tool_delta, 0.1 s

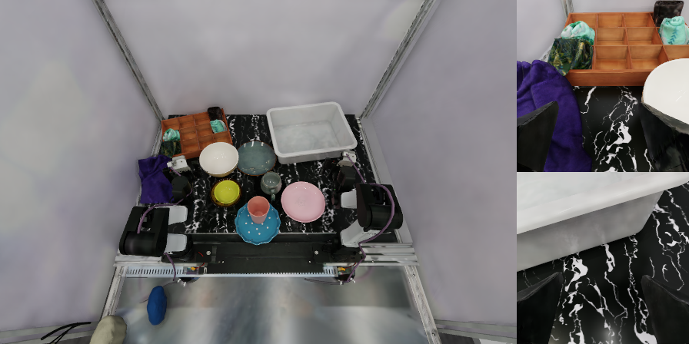R 352 892 560, 12 27 96, 99 8 -15, 84. L -327 834 524, -28 5 96, 96 -1 28, 84. Camera 971, 0 86 51, 100 0 0

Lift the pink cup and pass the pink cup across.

L502512499498496499460
